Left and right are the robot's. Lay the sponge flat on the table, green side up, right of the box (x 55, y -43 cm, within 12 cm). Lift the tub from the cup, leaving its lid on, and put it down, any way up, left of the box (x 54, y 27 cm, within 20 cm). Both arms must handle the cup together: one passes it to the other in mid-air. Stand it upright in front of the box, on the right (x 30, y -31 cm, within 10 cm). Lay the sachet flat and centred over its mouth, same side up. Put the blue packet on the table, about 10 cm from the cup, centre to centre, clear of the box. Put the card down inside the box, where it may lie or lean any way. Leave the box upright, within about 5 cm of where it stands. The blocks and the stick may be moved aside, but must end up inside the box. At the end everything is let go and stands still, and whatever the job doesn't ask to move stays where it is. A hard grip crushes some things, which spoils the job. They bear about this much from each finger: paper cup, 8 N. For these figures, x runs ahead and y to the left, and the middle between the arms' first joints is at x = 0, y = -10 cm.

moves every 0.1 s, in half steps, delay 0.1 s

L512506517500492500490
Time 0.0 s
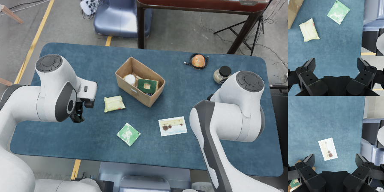C566 R563696310497600500489500401085e553613192 L440698322502600497492497400085e428611207

L525510532500484500490
L539518551500478502493
L543518557500476502500
L539516553500478500500
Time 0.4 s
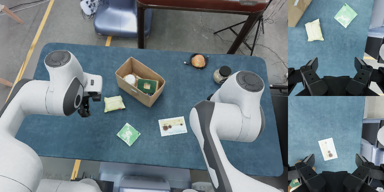C566 R563696310497600500489500401085e553613192 L445700329502600498505498400075e430609214

L539516551500476500500
L541516555500474500500
L543518555500476502500
L541518555498476502500
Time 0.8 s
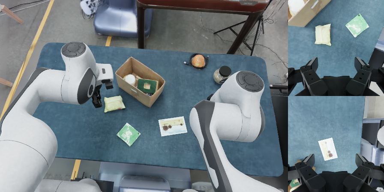C566 R563696310497600500489500401085e553613192 L453704339502600499523498403075e433605227

L539516555500474502500
L539516555500476500500
L539518555500476502500
L539518557500474502500
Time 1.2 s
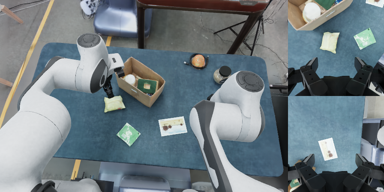C566 R563696310497600500489500401085e553613192 L462707350502600499541498409075e436604241

L541516555500476502500
L541518555500476500500
L539518555500476502500
L539518555500476502500
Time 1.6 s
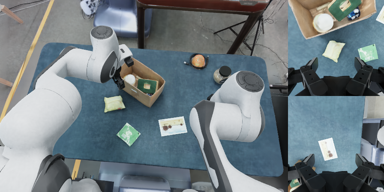C566 R563696310497600500489500401085e553613192 L470711362501600500557499418075e437606254

L541518555500474502500
L541520555500472502500
L534518547500478502500
L531526539498484502500
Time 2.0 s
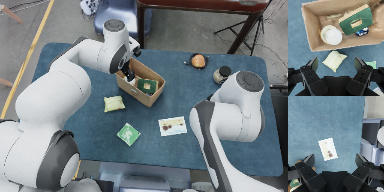C566 R563696310497600500489500401085e553613192 L478715373501600500572500430075e439609267

L523528534500486500500
L523530530500488500500
L518522523500492500500
L507518509
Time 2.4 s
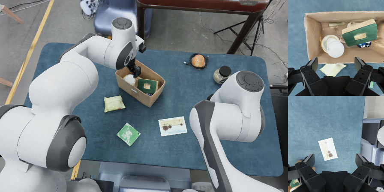C566 R563696310497600500489500401085e553613192 L483720379501600500578500437075e441613276

L500520504
L500524500
L502522502
L502516502
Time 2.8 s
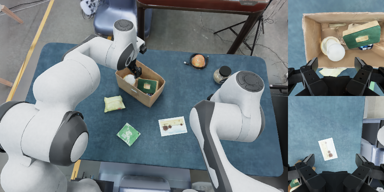C566 R563696310497600500489500401085e553613192 L483724380500600500578499438075e441614278

L500514502
L500518502
L502518500
L502512500
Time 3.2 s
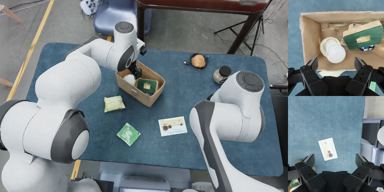C566 R563696310497600500489500401085e553613192 L483727380500600500578499438075e441615280

L500504500
hold
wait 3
L500520502
L500538504
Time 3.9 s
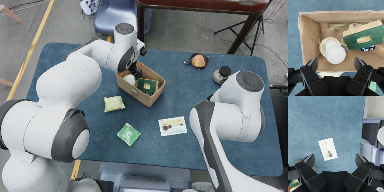C566 R563696310497600500489500401085e553613192 L483728380500600500578500438075e442615280

L500534504
L500528502
L500518500
L500524500
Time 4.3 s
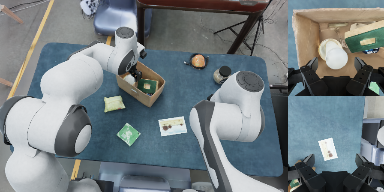C566 R563696310497600500489500401085e553613192 L483734380500600500578500438075e442617283

L500522502
L500514502
L500512500
L502516500
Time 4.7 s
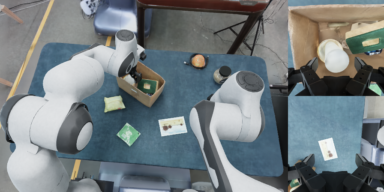C566 R563696310497600500489500401085e553613192 L483738381500600500578500438075e442618285

L500520500
L500516502
L500510500
L500504500500500500460
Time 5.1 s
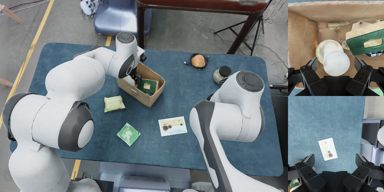C566 R563696310497600500489500401085e553613192 L483741380500600500578500438075e443619286

L500502500500500500460
L500502500500500500460
L500502500500500500460
L500502500500500500460
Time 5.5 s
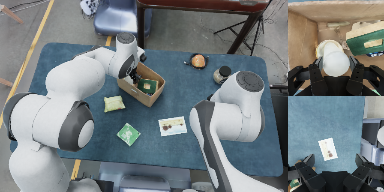C566 R563696310497600500489500401085e553613192 L483741380500600500578500438052e443619286

L500502500500500500460
L500502500500500500460
L500502500500500500460
hold
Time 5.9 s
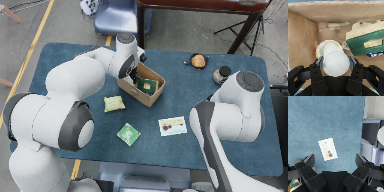C566 R563696310497600500489500401085e553613192 L483741381500600500578500438051e442619286

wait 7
L500476500
L500452500
L500424500
L500414496
L502448496
L502452496
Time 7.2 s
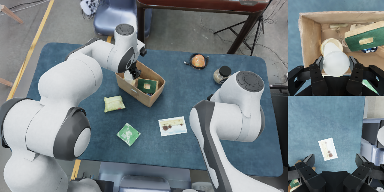C566 R563696310497600500489500401085e553613192 L483728381500600500579500438051e442615281

L502442498
L502416498
L500440496
L502452496
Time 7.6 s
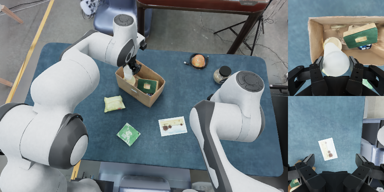C566 R563696310497600500489500401085e553613192 L483717381500600500579500438051e441613276

L502446498
L502416498
L499438494
L487456493502500498490
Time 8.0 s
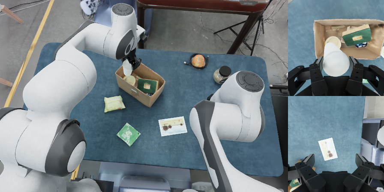C566 R563696310497600500489500401085e553613192 L483705381500600501579500438051e441611272

L475456492504500496490
L469436491506500496490
L454460482511500491490
L444500483515500487490
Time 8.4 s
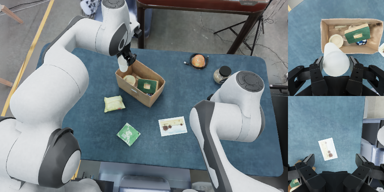C566 R563696310497600500489500401085e553613192 L478696380502600504579501439051e439608266

L430520482519498484490
L432510482519500486490
L442504483519500486490
L438512483517500487490
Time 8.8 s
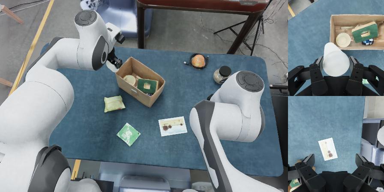C566 R563696310497600500489500401085e553613192 L464699378511598517580501440051e436605255

L459508489511500491490
L463504489511500491490
L457502488515500489490
L428512482519500486490
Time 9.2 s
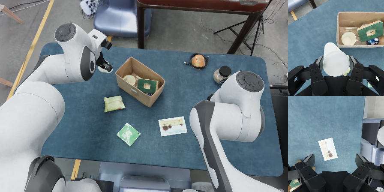C566 R563696310497600500489500401085e553613192 L454701376518595526580501441051e434604248

L452510484511500491490
R489504511502500500460 L469506491511502491490
R480508522502500500460 L461506495515502489490
R472512528502500500460 L431518486521498484490
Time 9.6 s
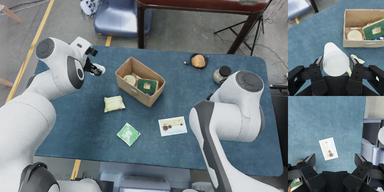C566 R562696311497600501489501401077e553612192 L443704374524590535581501441051e432604244

R484508519502500500464 L457512486513500491490
R476508528504500500473 L475508492513502491490
R461512541506500499482 L468512497517500487490
R446522555506500499491 L437528489523498484490
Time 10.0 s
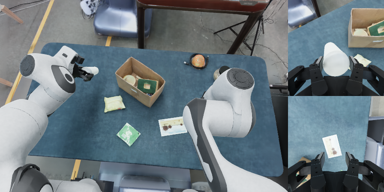C566 R557698317498600504489504401040e554610196 L433708372530584545581501442051e429604242

R467516537 L463520491515500491490
R473510534504500500500 L480516502513502491490
R463510541506500501500 L472524502515502489490
R446520555506500499500 L447542494519500484490
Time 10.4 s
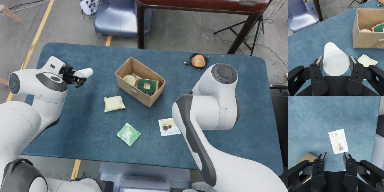C566 R550701325498600508489507401035e554608204 L424713370536577553582501443051e426604244

R465518537 L468522497513500489490
R471510537504500500500 L482520506515500491490
R463508541506500499500 L480536506517500490490
R448520555506500499500 L466558501519500486490
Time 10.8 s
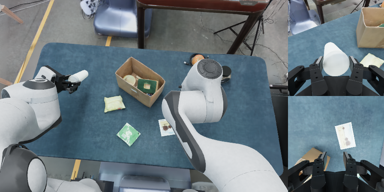C566 R542703334498599511489511401035e553606213 L416721368540569560583501444051e425605250

R465518537 L476534504513502491490
R473512536504500500500 L485524509515502491490
R465510541506500499500 L487536507517500490490
R446520553508498499500 L478562502519498486490
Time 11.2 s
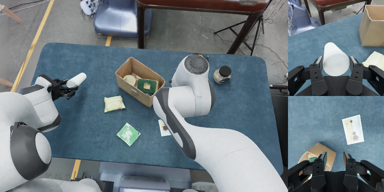C566 R534706342498599515489514402035e552604222 L411731367545560566583500444051e424607261

R465518537 L485540507513498491490
R473512536504500500500 L489528513515500493490
R465510541506500499500 L487532511517500490490
R449520557506500499500 L478558502521500486490
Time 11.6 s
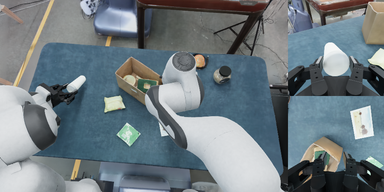C566 R526709350498598519490518402035e551604231 L407742367548551571583500445051e423612274

R465518537 L482540506515500493490
R471512537504500498500 L493516513510500497490
R465510541508500499500 L499508512506500497490
R448522555508500499500 L496524504508498495490
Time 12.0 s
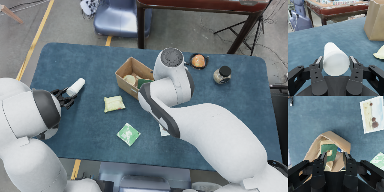C566 R518712359498597522490522403035e550605241 L404751367550544575583500445051e421620287

R467520539 L494520504508500497490
R477522536502500498500 L499514508
R475526534504500500500 L499508510
R467536539 L498516504
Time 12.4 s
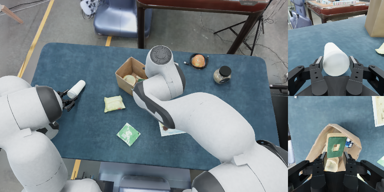C566 R511717367498597525490525404035e549608251 L403756366550542575583500445051e419624292

R475532534 L498516504
R490512519502500498500 L501508506
R495512510 L503506508
R498522504 L503508506
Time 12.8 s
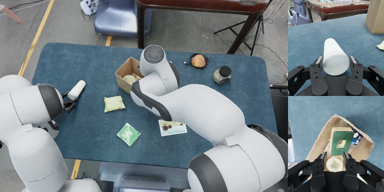C566 R507722372498596527491526404035e549611259 L403760365550542576583500445051e418626295

R501526508 L501510506
R501520508 L501508506
R499514506 L503504508
R497514506 L503504508
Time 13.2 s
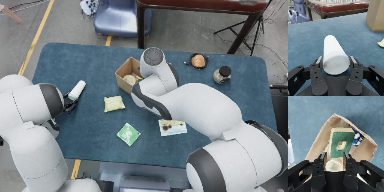C566 R507726373498596527491526404035e549612262 L402763365550542575583500445051e418628297

R499516508 L503504508
R501516508 L501504506
R500510504 L501504506
R498504502 L501504506502500500524
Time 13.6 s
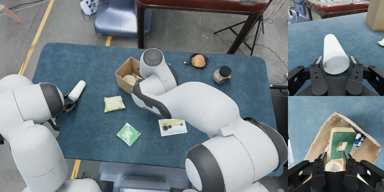C566 R507729374498596527491526404035e548613264 L402764365550541576583500445051e417629298

L503504506502500500524
L503504506500500500524
L501496510502498500517
L499488512504498500509
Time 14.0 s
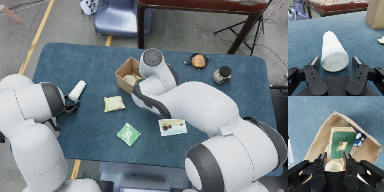C566 R506729374498596527491527404035e548613264 L403765365550542575583499445070e417630298

L502494504
hold
hold
L500498502
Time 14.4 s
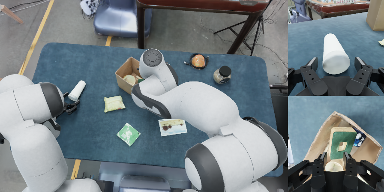C566 R506729374498596527491527404035e548613265 L403764365550541576584500445075e417629298

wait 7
R501524508 L488490483
R499550516500500496500 L477478466
R498558520 L478456454498508500510
R498546518500500496500 L490442457496514502510
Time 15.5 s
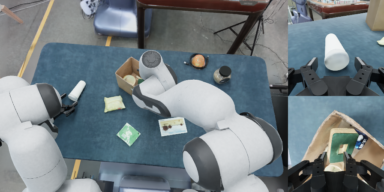C566 R507736376500597526491526404036e548615268 L400762361550541576583500445076e416627295

R501524512 L505434467494520504507
R501520508 L512436471493520507500
R499522506 L514438475491520507500
R501522508 L512438475493520507500
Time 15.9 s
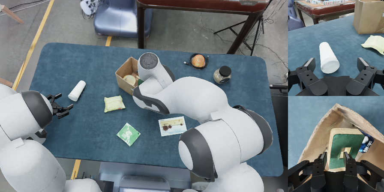C566 R506742378501597526492526404036e546619274 L401748355558545567575501434085e417617282

R501518508 L512444477492518505500
R499516506 L508456477492514503500
R498512504 L507466483494512503500
R498508502 L505478490496508502500
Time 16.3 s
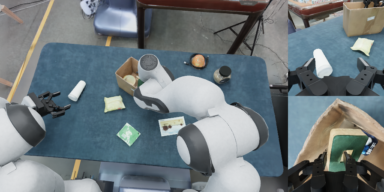C566 R506746379501597526492526404036e546621277 L403737351565549558567501425085e418611269

R500504502 L503482492496506502500
L503484492496506502500
L503482492498506502500
L499484492498504502500
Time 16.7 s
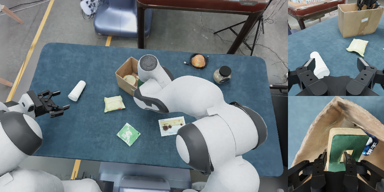C566 R506747380501597526492526404036e546621277 L404733349567551554563500422085e418609264

L501488492496504502500
L501488494
L501486494498504502500
L501492494
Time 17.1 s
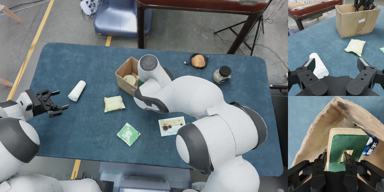C566 R506747380501597526491526404036e546622277 L404730348568552552561501420085e418608260

R500500500500500500464 L500496496
R500500500500500500464
R502500500500500500468
R500500500500500500477
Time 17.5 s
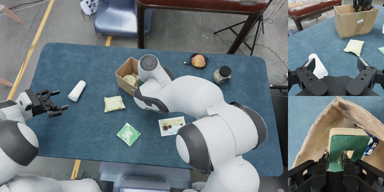C566 R506747380501596526491526404018e546622277 L404729348568553551560501420085e418607259

R500500500500500500486
R500500500500500500488
R500500500500500500488
R500500500500500500488
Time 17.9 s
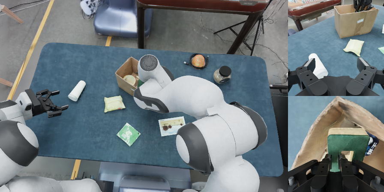C566 R506747380501596526491526404012e546621277 L404729348568553551560500420085e418607259

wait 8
R498488500500510500490
R498474500500518500490
R494456501500526498490
R494446501500534500490
R494428501500524500490
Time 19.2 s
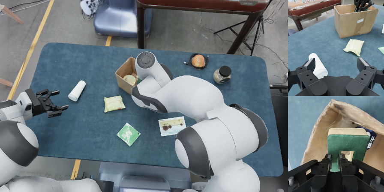C566 R506741380505596526476527407012e545619274 L404729348568553551560500420085e418607259

R498412500500512500490
R512398497
R522398494
R543436492495488506490
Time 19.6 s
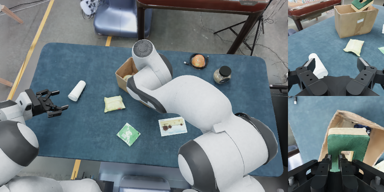C566 R507722381508596526468527409012e546614266 L404729348568553551560500420085e418607259

R559472491491478511490
R553498491491482513490
R547502492495484510490
R545500488493482511490
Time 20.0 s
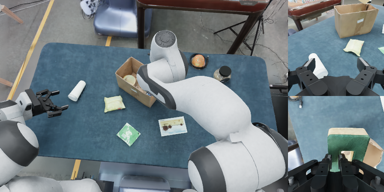C566 R518716380499598522478521405012e550611261 L404729348568553551560500420085e418607259

R567506488493482513490
R546504494495490508490
R534504493497488508490
R539504489495482508490
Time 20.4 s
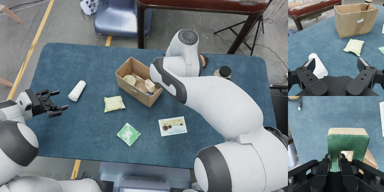C566 R529717378491598518486516402012e553610260 L404729348568553551560500420085e418607259

R573506490493482513490
R550502494495490508490
R530502495497488508490
R538506495495482508490
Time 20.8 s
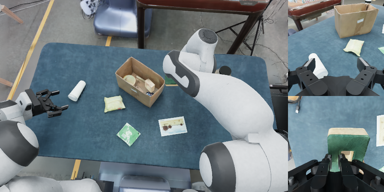C566 R540718377484598513496512401012e557611260 L404729348568553551560500420085e418607259

R572510494493482513490
R548504500495490508490
R530504497495486508490
R536510493495480510490
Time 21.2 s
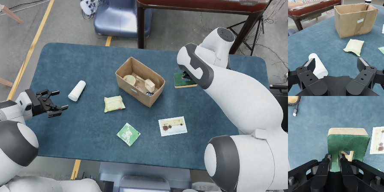C566 R551720376477597507506509401012e560612262 L404729348568553551560500420085e418607259

R568514494493480515490
R570522496491480515490
R552524498491476515490
R538520499493480513490
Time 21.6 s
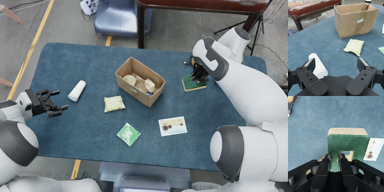C566 R564724374468595498520504402012e565615267 L404729348568553551560500420085e418607259

R542530498497490508490
R538538497
R540548497
R534558499
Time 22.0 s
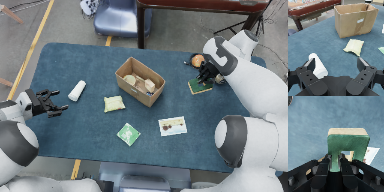C566 R573732373465593493526503404012e570619273 L404729348568553551560500420085e418607259

R524562500
R514566503
R514568501
R514566501
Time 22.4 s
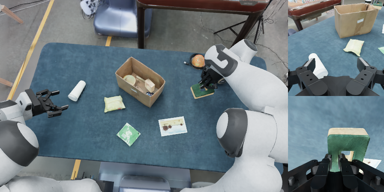C566 R579745372465593493526502404012e573624278 L404729348568553551560500420085e418607259

R510560501
R504538504
R502526504
R502524502
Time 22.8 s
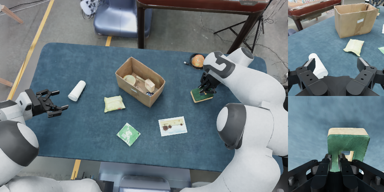C566 R581757372465593493526503404012e575629283 L404729348568553551560500420085e418607259

R502532502
R502530502
R500510504
R498506502
